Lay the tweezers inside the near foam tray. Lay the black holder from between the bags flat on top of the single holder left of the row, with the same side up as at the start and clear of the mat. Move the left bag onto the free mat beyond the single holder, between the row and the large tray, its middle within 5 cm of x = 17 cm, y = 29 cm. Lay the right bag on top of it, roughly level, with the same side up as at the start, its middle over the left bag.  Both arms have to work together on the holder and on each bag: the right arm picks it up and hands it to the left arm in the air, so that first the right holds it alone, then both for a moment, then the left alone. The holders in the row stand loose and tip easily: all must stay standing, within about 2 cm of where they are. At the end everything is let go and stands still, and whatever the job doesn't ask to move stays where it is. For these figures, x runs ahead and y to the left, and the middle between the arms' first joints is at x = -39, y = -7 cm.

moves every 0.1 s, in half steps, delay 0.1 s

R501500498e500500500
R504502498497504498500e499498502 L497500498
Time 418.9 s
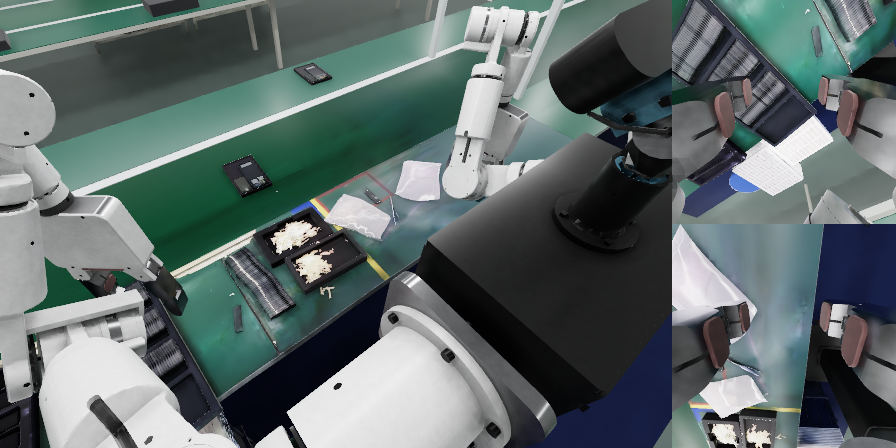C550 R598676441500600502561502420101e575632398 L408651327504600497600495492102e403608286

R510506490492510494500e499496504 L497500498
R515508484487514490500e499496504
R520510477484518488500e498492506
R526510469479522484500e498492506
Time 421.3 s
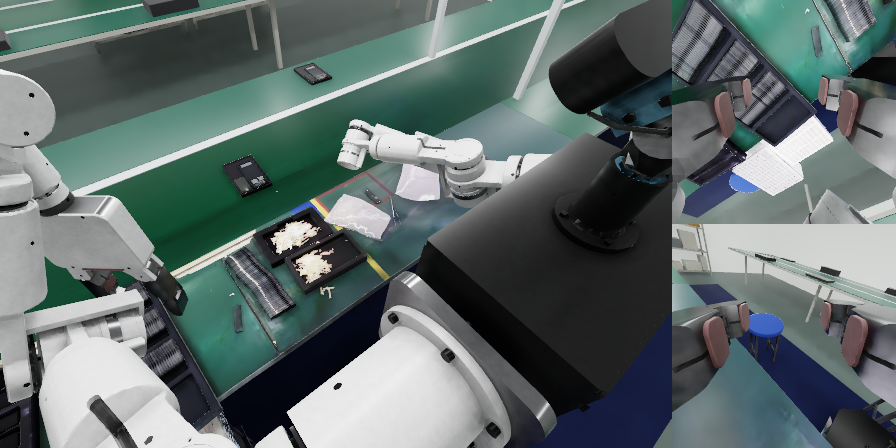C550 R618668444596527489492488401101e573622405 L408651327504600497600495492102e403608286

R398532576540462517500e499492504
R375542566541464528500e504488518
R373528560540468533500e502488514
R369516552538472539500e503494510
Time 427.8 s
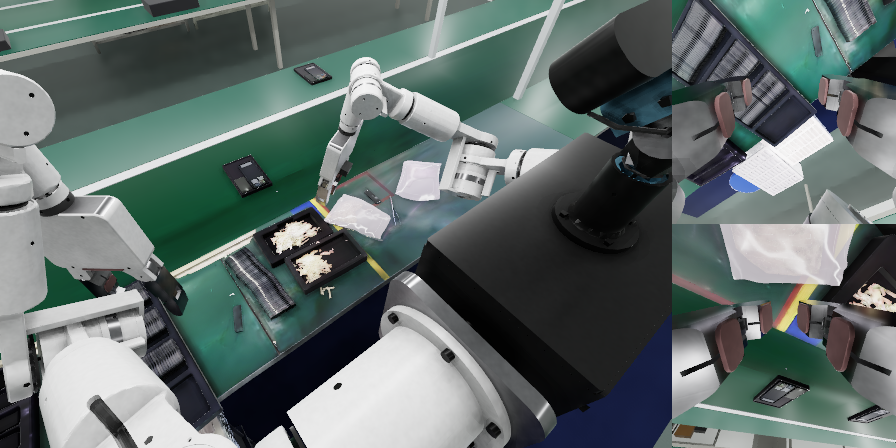C550 R490692445477597511458500409042e585625419 L408651327504600497600495492102e403608286

R502506501500500500507
R500506500
R499504502
R499504502500500500507
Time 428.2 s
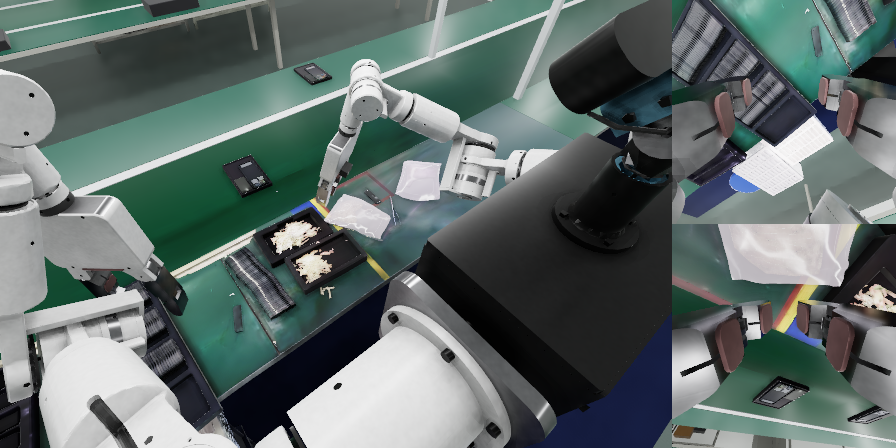C550 R490693445477597510458500409045e586626419 L408651327504600497600495492102e403608286

R500504500
R500506500
R500506500500500500508e508498509
R500504500e508498509
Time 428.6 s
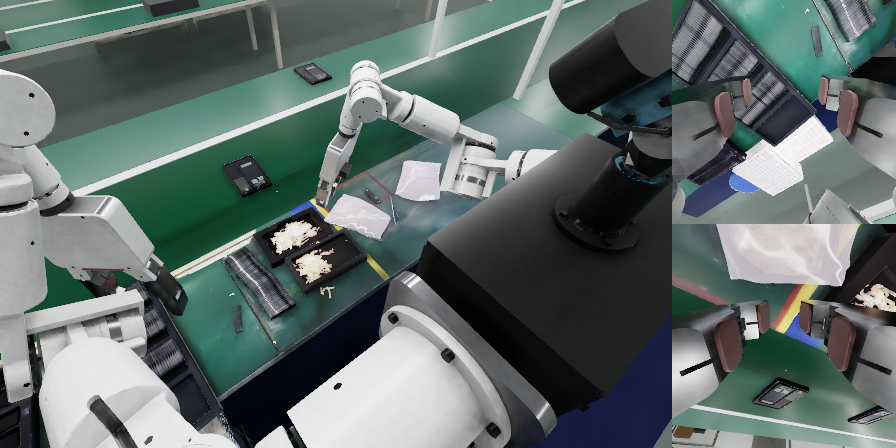C550 R490695445477597510458500409047e586626419 L408651327504600497600495492102e403608286

R502504504
R499504502500500500507
R500506503
R499504502
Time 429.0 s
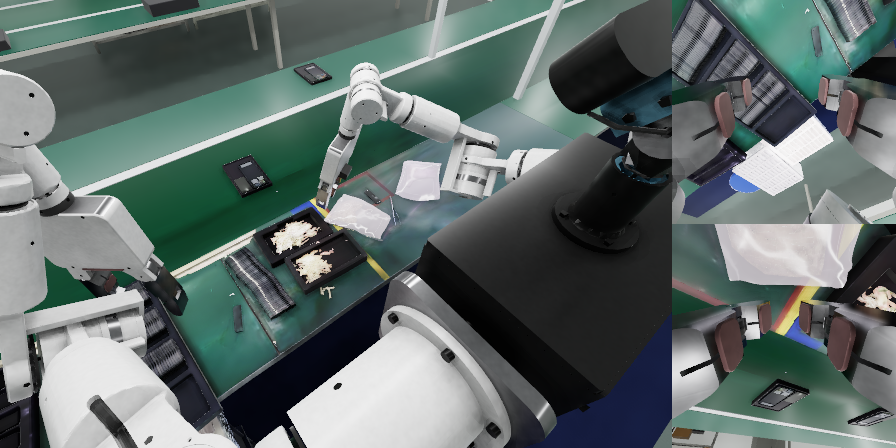C550 R490695445477597510458499409044e587626420 L408651327504600497600495492102e403608286

R500504500500500500506
R500504500
R500506500
R502506501500500500507
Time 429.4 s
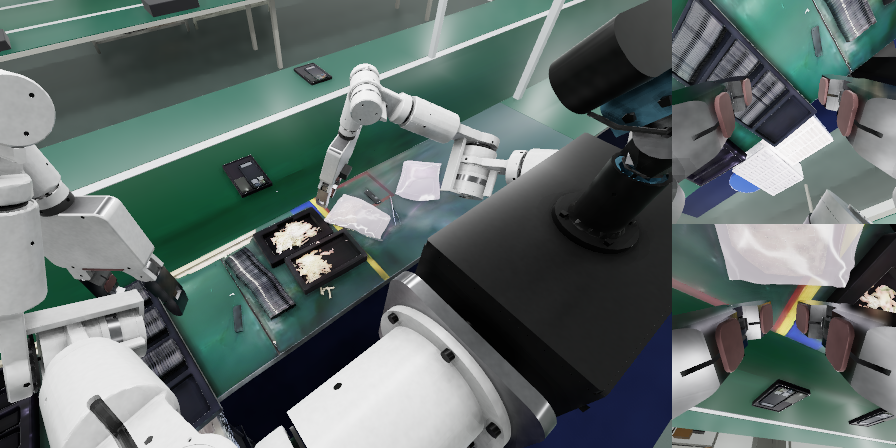C550 R490696445477597510458499409048e587626420 L408651327504600497600495492102e403608286

R500504500
R499504502
R499504502500500500505
R500506500
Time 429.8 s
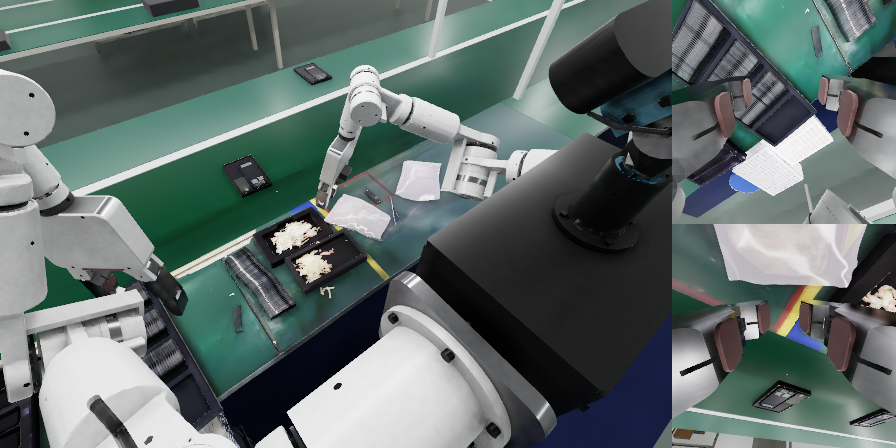C550 R490697446477597510458499409047e587626420 L408651327504600497600495492102e403608286

R500506500
R500506500500498500505
R500504500
R500504500
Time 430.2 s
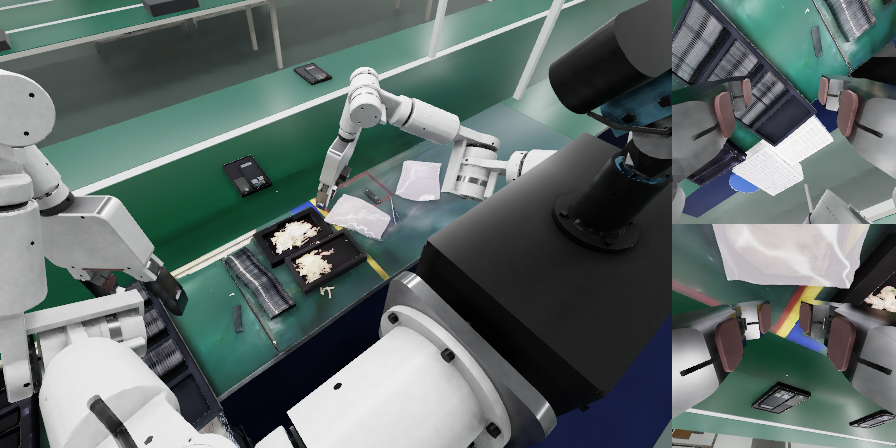C550 R490698446477597510459500409045e587627420 L408651327504600497600495492102e403608286

R500504503500500500505
R500506500
R500506500
R500504500500500500506
